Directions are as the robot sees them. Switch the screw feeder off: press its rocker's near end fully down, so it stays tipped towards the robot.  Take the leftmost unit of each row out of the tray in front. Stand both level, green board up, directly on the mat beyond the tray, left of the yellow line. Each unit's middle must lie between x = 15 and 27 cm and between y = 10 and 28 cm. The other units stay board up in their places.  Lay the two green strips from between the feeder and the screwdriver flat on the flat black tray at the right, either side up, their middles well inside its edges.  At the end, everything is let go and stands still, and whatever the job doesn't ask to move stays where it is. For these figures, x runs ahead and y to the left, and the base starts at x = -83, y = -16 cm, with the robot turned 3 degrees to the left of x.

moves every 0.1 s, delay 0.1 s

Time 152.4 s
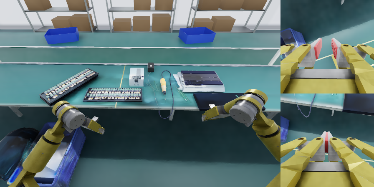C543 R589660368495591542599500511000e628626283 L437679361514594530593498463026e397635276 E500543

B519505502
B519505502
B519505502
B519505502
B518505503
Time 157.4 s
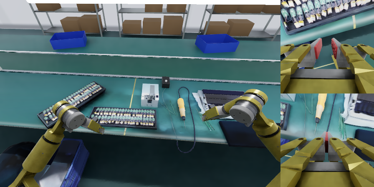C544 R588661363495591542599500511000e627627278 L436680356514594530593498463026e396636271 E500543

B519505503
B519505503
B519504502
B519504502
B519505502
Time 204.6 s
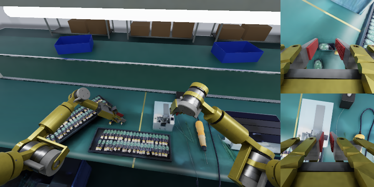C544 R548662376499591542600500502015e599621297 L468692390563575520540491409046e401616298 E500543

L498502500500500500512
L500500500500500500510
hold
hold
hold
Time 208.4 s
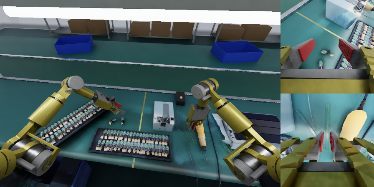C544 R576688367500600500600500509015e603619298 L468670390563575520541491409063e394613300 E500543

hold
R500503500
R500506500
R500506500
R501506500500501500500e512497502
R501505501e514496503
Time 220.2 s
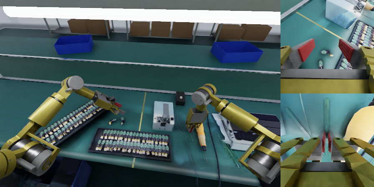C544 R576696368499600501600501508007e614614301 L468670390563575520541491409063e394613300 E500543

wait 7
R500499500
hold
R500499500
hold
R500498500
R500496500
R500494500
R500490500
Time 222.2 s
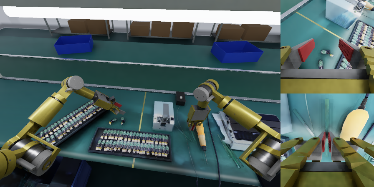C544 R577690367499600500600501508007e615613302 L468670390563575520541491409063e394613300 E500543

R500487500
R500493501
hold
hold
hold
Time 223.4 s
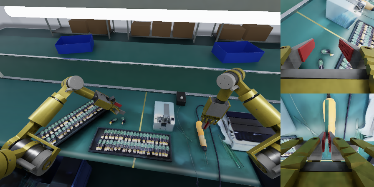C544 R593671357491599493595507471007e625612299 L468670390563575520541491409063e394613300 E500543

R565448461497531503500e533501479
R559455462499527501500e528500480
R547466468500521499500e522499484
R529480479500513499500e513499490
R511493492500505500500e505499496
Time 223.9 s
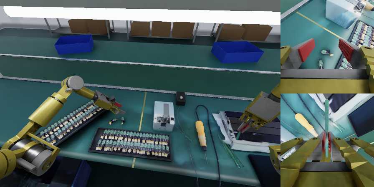C544 R623648339485599495570507429007e639612290 L468670390563575520540491409063e394613300 E500543

R502499499
hold
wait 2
R503505499500502500500e501503496
R511520495499510501500e503512484
R524537488498520501500e506522469
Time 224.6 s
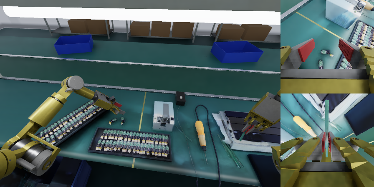C544 R625649338484599495566507425007e641614286 L467670390563575520541491409063e394613300 E500543

R539550478498528500500e508528454
R553556468498533497500e509529443
R564556458497534494500e509524438
R570549451497531491500e509517439
R568537449497527490500e507511445
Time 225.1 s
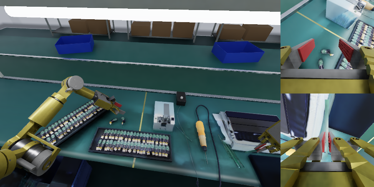C544 R651676324488599501516503401007e645626262 L468670390563575520541491409063e394613300 E500543

R557524455498521491500e506505456
R535513471499512494500e504502473
R513505488499504497500e501500490
R502501498
hold
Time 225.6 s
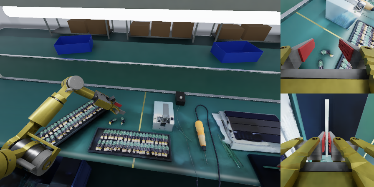C544 R671685309500600500490500400007e648629245 L468670390563575520541491409063e394613300 E500543

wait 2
R500506500
R500512500
R501513499
R500510499
R500507499
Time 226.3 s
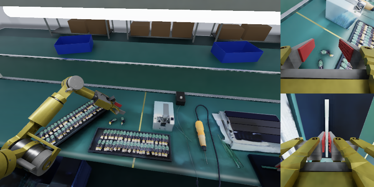C544 R672688309500600501490501401007e647630244 L468670390563575520541491409063e394613300 E500543

R500506499
R499504500500500500509
R499501500500500500509
R500500500500500501507
hold
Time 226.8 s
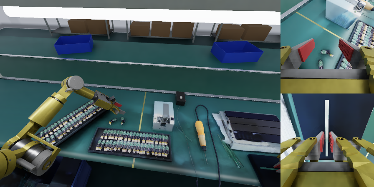C544 R672691309500600501490501401013e647630243 L468670390563575520541491409063e394613300 E500543

hold
hold
hold
R500494500
R500488500
R500485500
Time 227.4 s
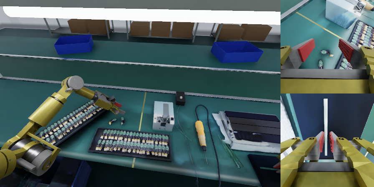C544 R671690309499600500490500400014e647630244 L468670390563575520541491409063e394613300 E500543

R500485500e498500508
R501486501e498500509
R500486502
R500485501
R500486501
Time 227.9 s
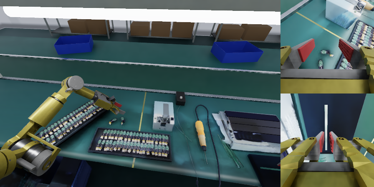C544 R671682309499600500490500400014e647629247 L468670390563575520541491409063e394613300 E500543

R501492501
R501497500
R500499500
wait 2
R496500504500498500500e500500502
R485499514501491501500e499499508
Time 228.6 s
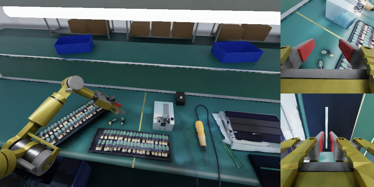C544 R671679309499600500491500400014e648628249 L468670390563575520541491409063e394613300 E500543

R471497527502482503500e498498517
R457494538502474504500e498496526
R445491544503467505500e497494533
R435487546504462505500e496492537
R430482545504459504500e495488541
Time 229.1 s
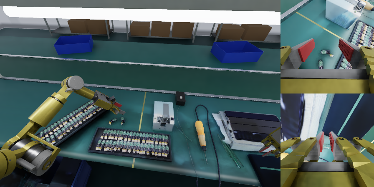C544 R654677324493600502528504404014e647627258 L468670390563575520541491409063e394613300 E500543

R427478540504456502500e494485543
R428476533505454501500e493483543
R432476525504455500500e492481541
R438476517503458499500e491478539
R447478510503461498500e491478535
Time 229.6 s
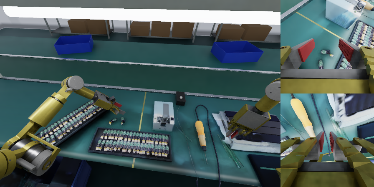C544 R612665342488599501593511464014e643618282 L468670390563575520541491409063e394613300 E500543

R457482505502466497500e492480529
R467486501502472497500e493482524
R477489500501479498500e495486517
R487494500500488498500e496491510
R496497500500496499500e498497504
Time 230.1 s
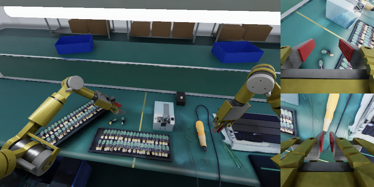C544 R594657344493600498599508515014e639609294 L468670390563575520541491409063e394613300 E500543

hold
hold
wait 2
R492509504500497500500e497501501
R475532512500488500500e489503505
R461556518501478498500e481505509
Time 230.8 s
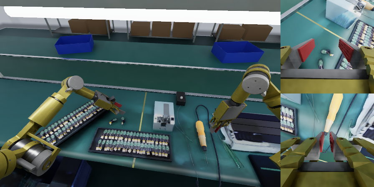C544 R592658344493600498598507519014e638608296 L468670390563575520541491409063e394613300 E500543

R458570518502473496500e476505511
R466566513502474495500e477504510
R480544507502483496500e483503507
R493517502501494498500e493501503
R499503500
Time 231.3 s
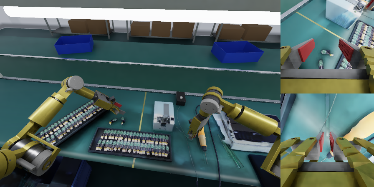C544 R573688352499600500581501558014e628611300 L467670390563575520541491409063e394613300 E500543

hold
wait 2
R500503500
R501505500
R501505500
R501505500
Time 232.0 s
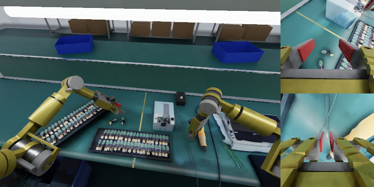C544 R574689353499600501582500558014e628611300 L468670390563575520541491409063e394613300 E500543

R501505500
R501504500e503496502
R500504500e503496502
R502503500
R501503500
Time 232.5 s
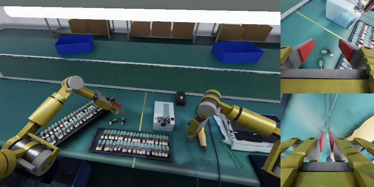C544 R574692352499600500581500559014e628611300 L468670390563575520541491409063e394613300 E500543

R501503500500501500500
R500502500
R500502500
R500502500
R500502500
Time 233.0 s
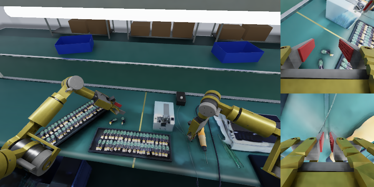C544 R574693353499600501582500558014e628611300 L468670390563575520541491409063e394613300 E500543

R501503500
R501503500
R500502500
R500502500
R501502499
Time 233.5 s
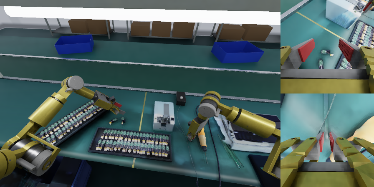C544 R574694353499600501582500557014e628611299 L468670390563575520541491409063e394613300 E500543

R501502499
hold
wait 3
R500501500
R500502500
R499502500
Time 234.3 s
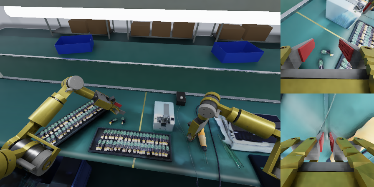C544 R574695352499600501582500557015e628612299 L468670390563575520541491409063e394613300 E500543

R499502500
R500502500
R500502500
hold
R500501500
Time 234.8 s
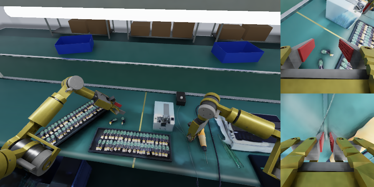C544 R574696352499600501582500557015e628612299 L468670390563575520541491409063e394613300 E500543

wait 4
R500501500
hold
R500501500500517500500
R500501500500532500500
R499501500500535500500
R500500500500500500500
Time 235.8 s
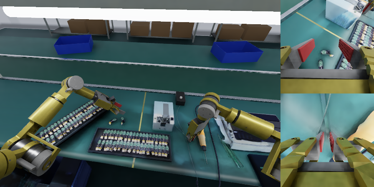C544 R574696353499600501593500537015e627613298 L468670390563575520541491409063e394613300 E500543

R500500500500500500500 B500500500
R505501502500520499500
R499502499500506500500
hold
hold
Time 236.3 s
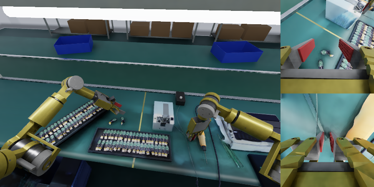C544 R575696353500600501597500526015e627614298 L468670390563575520541491409063e394613300 E500543

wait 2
R500495500
R500491500
R499494500500493500500
R498498500500486500500
R498499499500485500500e499501500
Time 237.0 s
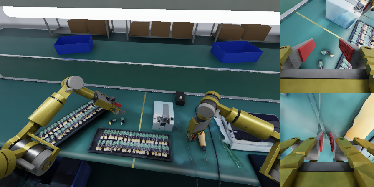C544 R574694353500600501595500532015e627614298 L468670390563575520541491409063e394613300 E500543

R499499499500485500500e499500500
R498500499499485500500
R498499499499485500500
R499500500500492500500
R500502500
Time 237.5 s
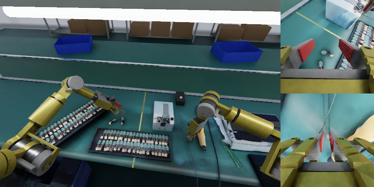C544 R573694352500600500582500557015e627612299 L468670390563575520541491409063e394613300 E500543

R500502500
R500502500
R500503500
R500503500
R500502500e504497501
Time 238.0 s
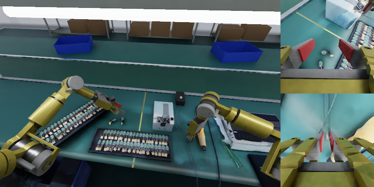C544 R573695352500600501582500557015e627612299 L468670390563575520541491409063e394613300 E500543

Re504497501
hold
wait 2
R500501500
R501502500
R501502501
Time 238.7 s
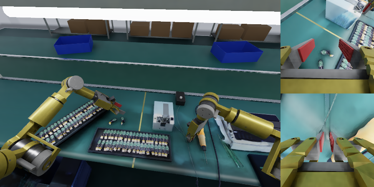C544 R573696352500600500582500558015e627612299 L468670390563575520541491409063e394613300 E500543

R500502500
R500502500
R500502500
hold
R500501500
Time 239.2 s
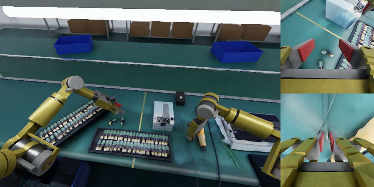C544 R574696352500600501582500557015e628612299 L468670390563575520541491409063e394613300 E500543

hold
hold
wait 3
R500501500500500500494
R500501500500500500494
R500499499500500500494
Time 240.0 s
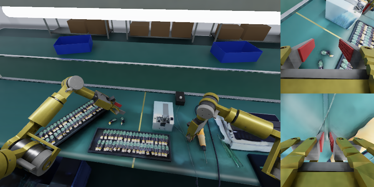C544 R573696353500600501582500557011e627612299 L468670390563575520541491409063e394613300 E500543

R501502497
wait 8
R500499500
R500498500
R500498500
R500499500500504500500
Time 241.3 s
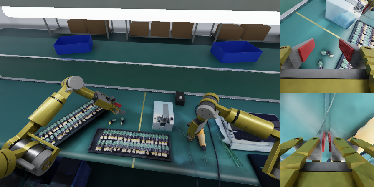C544 R573696352500600501582500558007e628612299 L468670390563575520541491409063e394613300 E500543

R500499500500508500500
R499500500500509500500
R499500500500510501500
R500500500500510501500
R500500500500510500500
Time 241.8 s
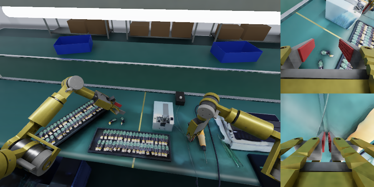C544 R574696352500600501589500546007e627613298 L468670390563575520541491409063e394613300 E500543

R500500500500509500500
R500500500500509500500
R500499500500510500500e492510495
R499499500500510500500e491510494
R498500499500510500500
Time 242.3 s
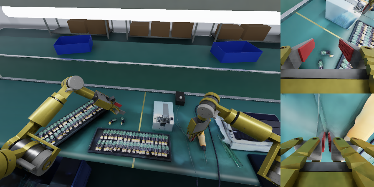C544 R574696352500600501596500527007e625616297 L468670390563575520541491409063e394613300 E500543

R499500500500509500500
R499500500500509500500
R500500500500510500500
R500500500500506500500
hold
